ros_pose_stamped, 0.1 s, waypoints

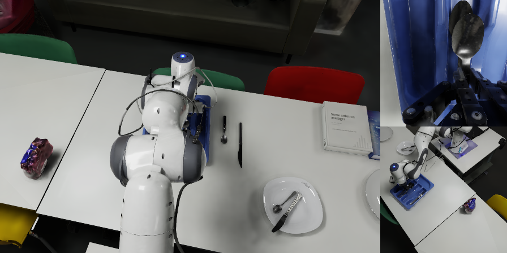R 742 94 61, 2 1 -100, -19 98 0, 12. Camera 12 -95 1110, 53 12 -84, 22 -98 0
pose: {position: {x: 0.7419, y: 0.0938, z: 0.0614}, orientation: {x: -0.095, y: 0.995, z: 0.002, w: 0.013}}
gripper: {position: 0.0121}

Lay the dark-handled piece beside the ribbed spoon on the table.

pose: {position: {x: 0.7345, y: 0.0913, z: 0.0842}, orientation: {x: -0.095, y: 0.995, z: 0.001, w: -0.002}}
gripper: {position: 0.0000}
